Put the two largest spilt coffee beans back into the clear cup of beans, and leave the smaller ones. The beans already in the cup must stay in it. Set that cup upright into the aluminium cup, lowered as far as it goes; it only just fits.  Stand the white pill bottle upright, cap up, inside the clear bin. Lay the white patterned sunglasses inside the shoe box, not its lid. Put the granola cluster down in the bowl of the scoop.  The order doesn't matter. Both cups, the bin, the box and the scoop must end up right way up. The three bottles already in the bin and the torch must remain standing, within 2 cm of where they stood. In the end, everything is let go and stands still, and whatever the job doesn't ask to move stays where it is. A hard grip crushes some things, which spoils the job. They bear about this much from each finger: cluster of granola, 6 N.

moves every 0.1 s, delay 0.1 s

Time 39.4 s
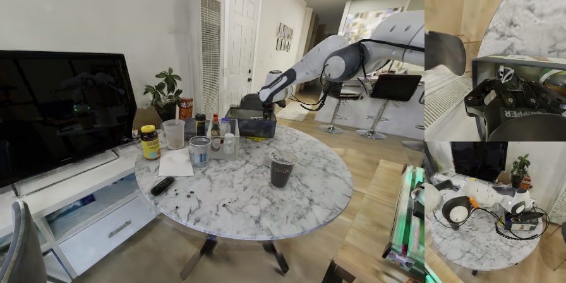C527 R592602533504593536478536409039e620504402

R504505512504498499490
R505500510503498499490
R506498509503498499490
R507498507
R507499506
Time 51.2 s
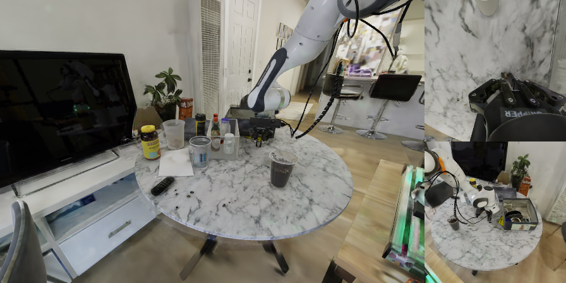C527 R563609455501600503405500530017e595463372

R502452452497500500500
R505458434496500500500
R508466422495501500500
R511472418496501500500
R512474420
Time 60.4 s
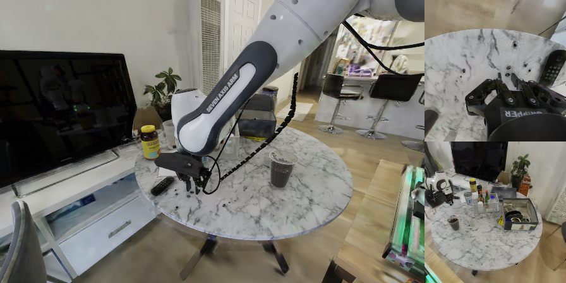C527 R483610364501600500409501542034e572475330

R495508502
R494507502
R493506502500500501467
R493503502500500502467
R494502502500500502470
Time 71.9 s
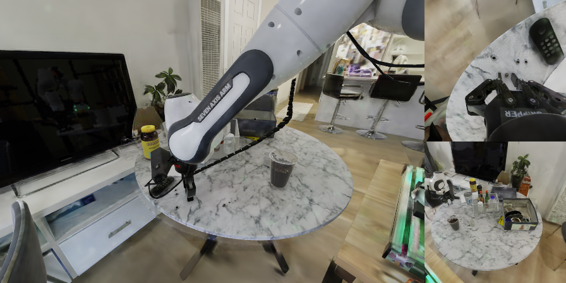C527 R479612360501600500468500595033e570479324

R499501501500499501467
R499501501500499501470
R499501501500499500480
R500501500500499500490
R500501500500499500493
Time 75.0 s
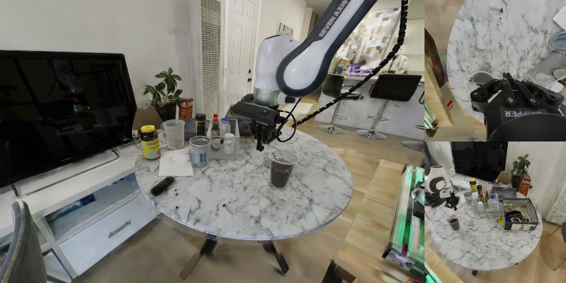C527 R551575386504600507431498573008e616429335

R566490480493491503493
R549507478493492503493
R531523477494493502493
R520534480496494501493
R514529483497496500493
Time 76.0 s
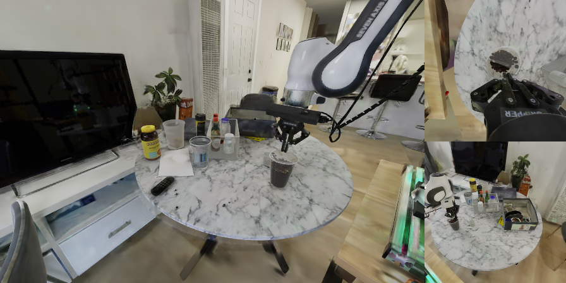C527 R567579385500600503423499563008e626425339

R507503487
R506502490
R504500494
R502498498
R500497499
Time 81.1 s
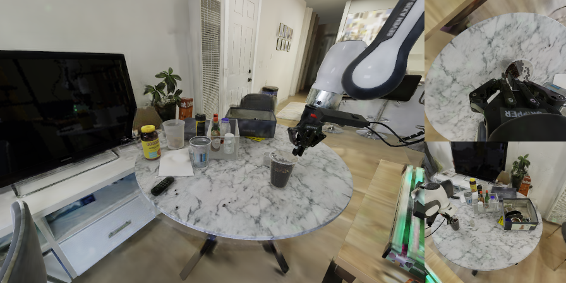C527 R576580379482598499402482494015e640424346

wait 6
R499506501500500499510
R498512501500500499510
R496516500501500499508
R494518502
R494513504e478507511
R495509504e484505508
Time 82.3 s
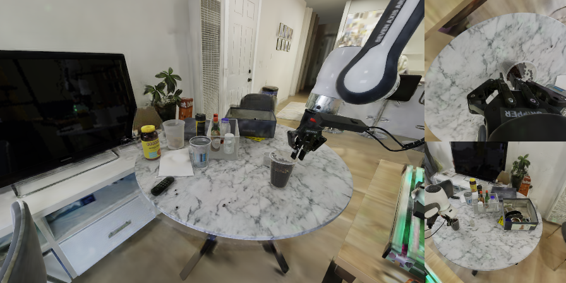C527 R577584378482598499402482494025e636425349

R495505504
R495501503
R495499503
R495499503
R495499503500501500476
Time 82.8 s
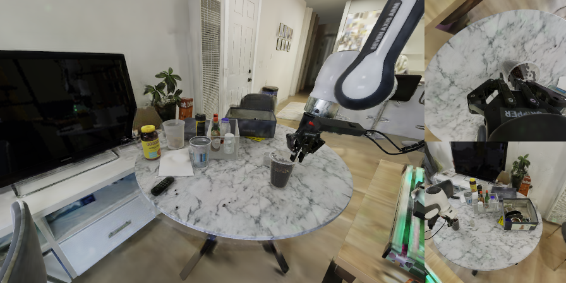C527 R577586378483599500402483494025e633426350

R495498502499500500476
R495498501499500500479
R497499500499501500488
hold
hold
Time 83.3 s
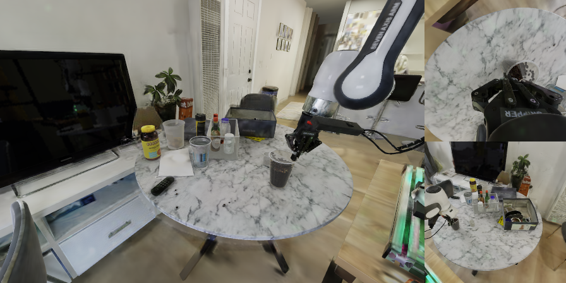C527 R575585379482598501402483494004e633426350

hold
hold
hold
hold
hold
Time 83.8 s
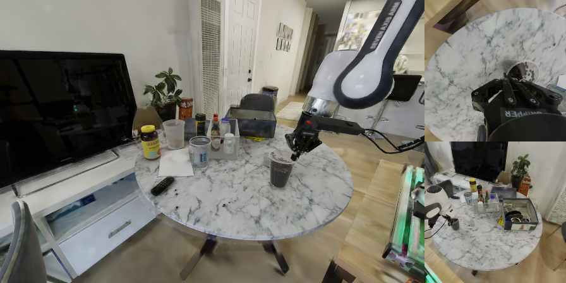C527 R575585379483599500402483495004e633426350

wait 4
R500489499
R499478499
R494460504500502500497e545487472
R490444509501504500497e562487468
R477435516501505499497e559488469
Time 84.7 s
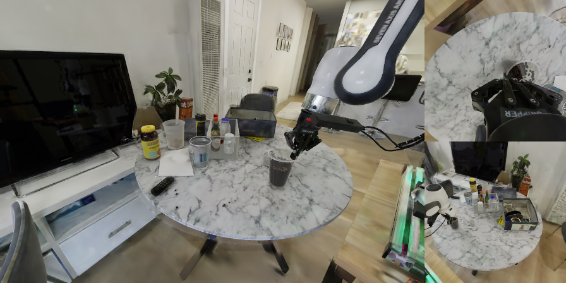C527 R573582378482598498402482494004e637425348

R463426524502506499497e553490471
R446425534503507500497e532492474
R433427542504507500497e509494476
R426436545504507499497e483497479
R426452539502506498497
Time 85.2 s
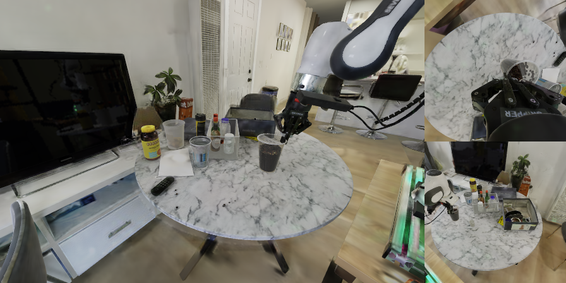C527 R557562386480598500402480499004e642423343

R432474528500505497497
R436489525500504496497
R434496524501502496497
R432496524501502496497
R429495525501501496497
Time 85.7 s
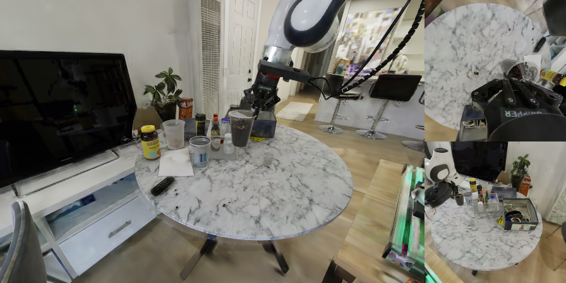C527 R533550396480598501402480506004e629425339

R428494526501501497497
R428494526501501497497
R429496527501501497497
R437504525500502498497
R443512522
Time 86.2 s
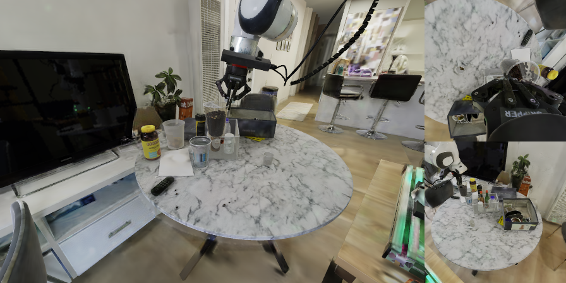C527 R510543405481598502402481510004e609432336

R457523516500501498497
R468530510
R479526505
R486519501
R489511499
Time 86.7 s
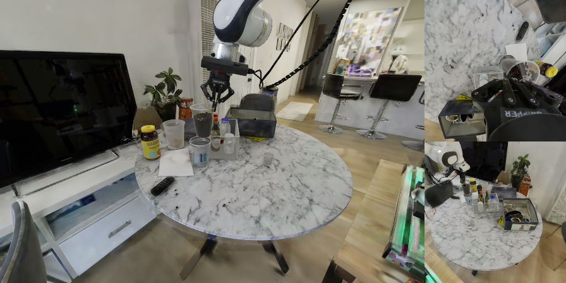C527 R501549410484599504402484511004e597440337

R491506497
R492505496
R493506495
R494507496
R496506498
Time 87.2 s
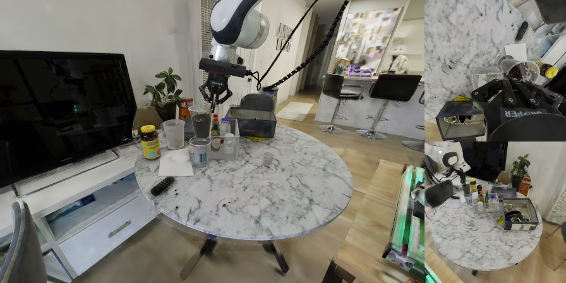C527 R499549409483599503402483511004e596441337

R498504500
hold
hold
R500498500
R501498500
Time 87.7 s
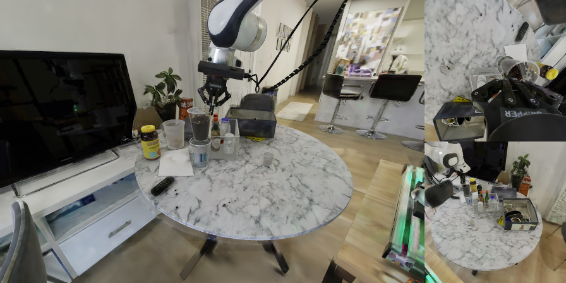C527 R498551409483599502402483510004e594443337

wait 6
R500512499
R500525499
R499541499
R499553500
R498559503
R498561504503501501497
R498551504503501501497
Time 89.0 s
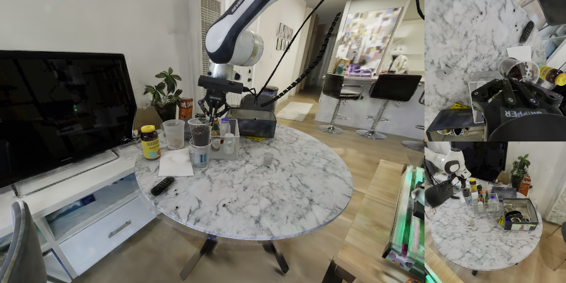C527 R498566408484599500402484511004e589448338

R498542504503501501497
R497530504503500502497
R496522505502500502497
R496516505502500502497
R496513506502500502497
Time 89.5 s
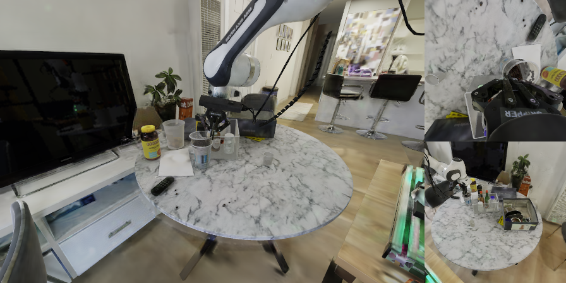C527 R499578407485599500402485511004e585453339

R495510506503500502497
R494507505503500502497
R494506505503500502497
R495505505503500502497
R495505505503500502497
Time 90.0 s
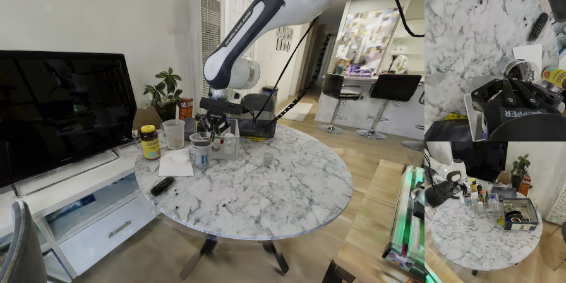C527 R499579408484599500402484511004e584454340

R495505505503500501497
R497505504
R498505502
R499504502
R500504501
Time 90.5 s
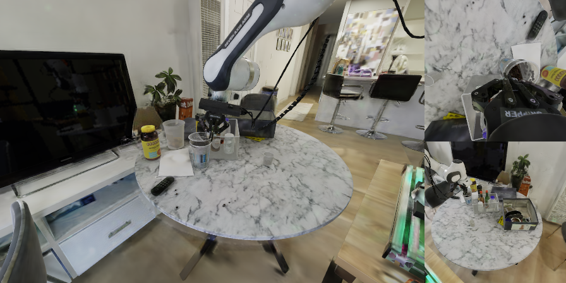C527 R498580409483598503402483511004e584454340

R501504501
R501504500
R502504500
R502504500
R502503500
R502503500
R502503500
R502503500
R502502500500501500516
R502500500500501500516
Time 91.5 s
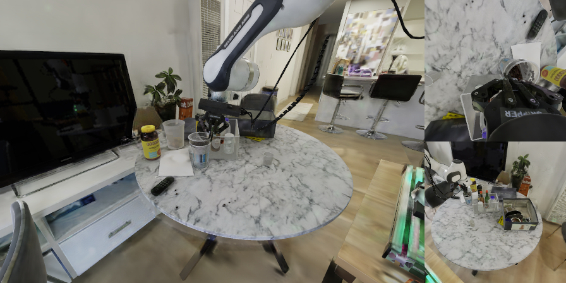C527 R498580409483598503402483511005e583455340

R502500500500501500516
R500496499500500500506
R499479498
R500464498
R507452496500496501500
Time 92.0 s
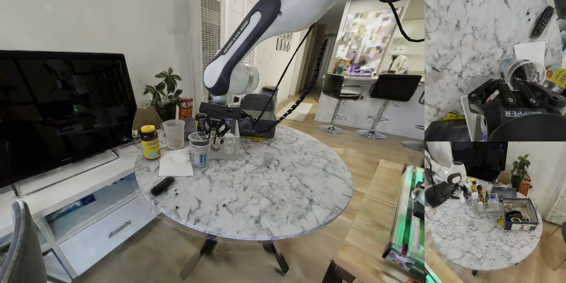C527 R498582410484599503402483511021e584455340

R515445493500491499500
R530446486501477495500
R542450479502463492500
R553454474502452489500
R558457471502446488500
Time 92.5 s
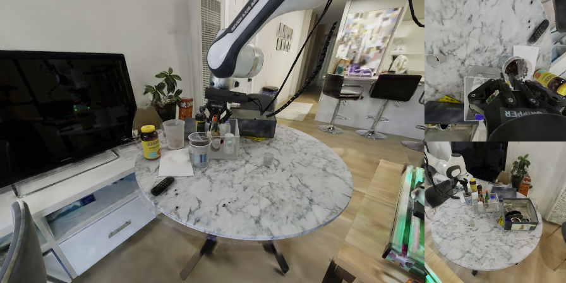C527 R504566410488599505404490473021e592446340

R559459470500445489500
R558461469499445489500
R551467472498455491500
R543473475497464493500
R531481479497477496500
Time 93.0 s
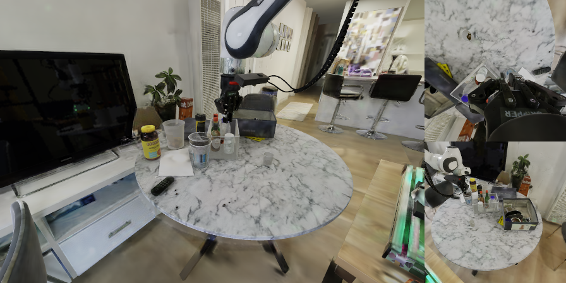C527 R518556406497600503433500425021e602437339

R523487482497486497500
R518491485498492498500
R515493486498495498500
R513493487498497498500
R512492487498497498500
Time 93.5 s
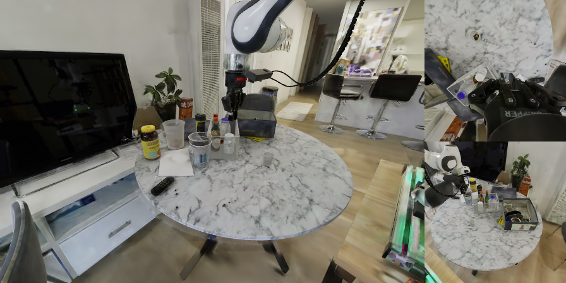C527 R521555404499600502440501420021e606434339

R511491489
R508492493
R506495497
R503499500
R501502502
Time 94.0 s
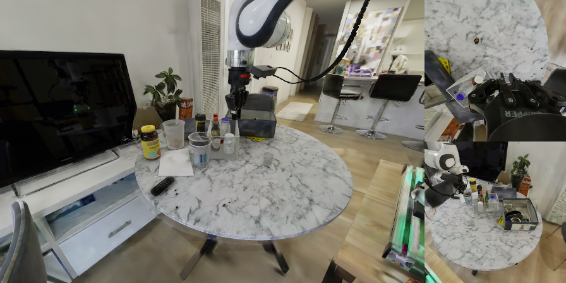C527 R523552401500600500441500419021e609432339

R499503502
R498502502
R497502502
R497502503
R498502503
R498502503
R498502503
R497501503
R497500502
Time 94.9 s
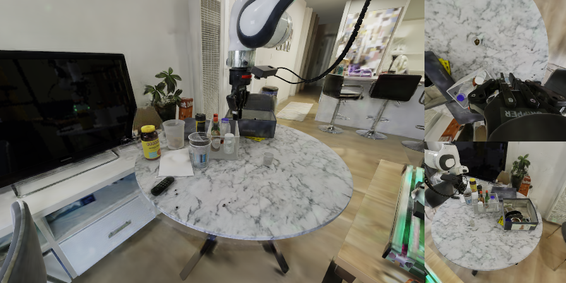C527 R524553401500600500441500419021e609432338

R496500502
R497499502
R498499501
R499500501
hold
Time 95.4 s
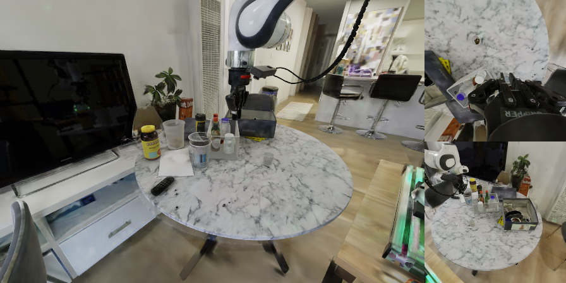C527 R523553402500600500441500419021e608433338

hold
hold
hold
hold
hold
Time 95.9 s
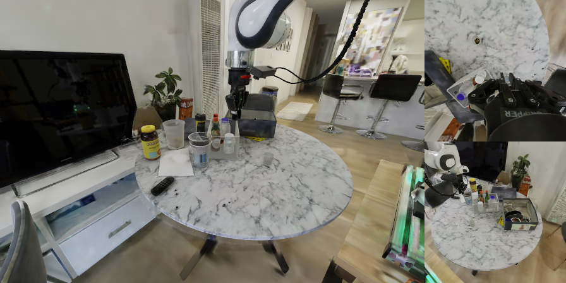C527 R523553402500600500441500419021e608433339

hold
hold
hold
hold
hold
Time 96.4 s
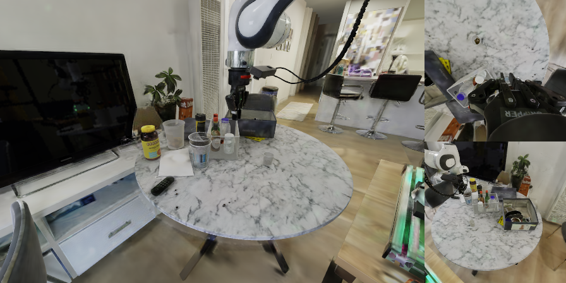C527 R523553402500600500441500419021e608433339

hold
hold
hold
hold
hold
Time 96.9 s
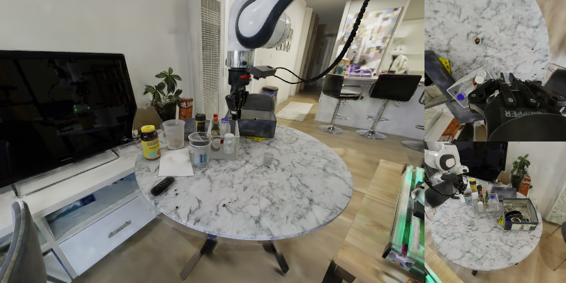C527 R523553402500600500441500419021e608433339

done
